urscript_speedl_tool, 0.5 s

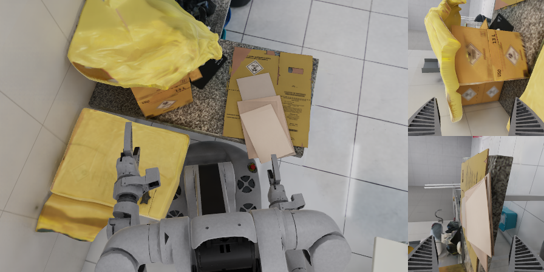R 261 1388 378, -7 24 97, 2 97 -24, 119. L -260 1082 392, -8 35 93, 5 94 -35, 119. Camera 1442, -2 94 34, 100 2 0

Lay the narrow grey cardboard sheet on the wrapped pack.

speedl(in_tool([-0.047, 0.054, -0.003, 0.24, 0.00, 0.01]), a=5) # right
rq_move(2) # right
speedl(in_tool([0.000, 0.000, 0.000, 0.00, 0.00, 0.00]), a=5) # left
rq_move(2) # left
